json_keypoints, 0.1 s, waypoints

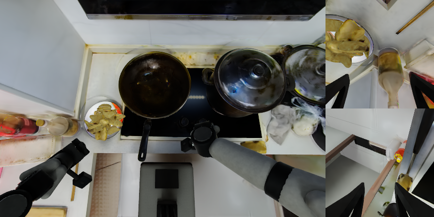R 330 -169 170, -47 -42 -77, 86 -2 -51, 40. L 326 375 201, 29 25 -93, -65 76 0, 80. Camera 351 39 763, 25 0 -97, 1 -100 0
{"right": {"points": [386.5, -117.9, 263.3, 304.5, -168.2, 185.5, 355.7, -169.6, 155.3]}, "left": {"points": [292.1, 345.7, 311.9, 293.9, 413.2, 200.8, 358.8, 337.4, 200.6]}}

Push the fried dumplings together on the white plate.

{"done": true}
